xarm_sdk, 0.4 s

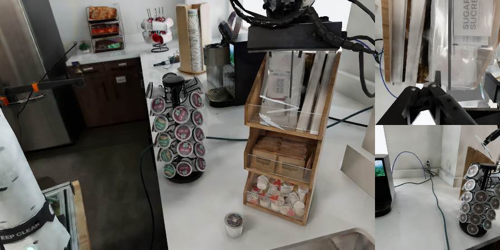R 633 -130 424, 50 46 -74, -69 73 -1, 58. Camera 200 -547 572, 34 80 -48, 89 -44 -9
arm.set_servo_cartesian([632.6, -130.2, 424.4, -179.4, 42.7, -136.2])
arm.set_gripper_position(558)

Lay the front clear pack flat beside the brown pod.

arm.set_servo_cartesian([636.2, -130.7, 429.8, -178.4, 43.2, -135.4])
arm.set_gripper_position(459)
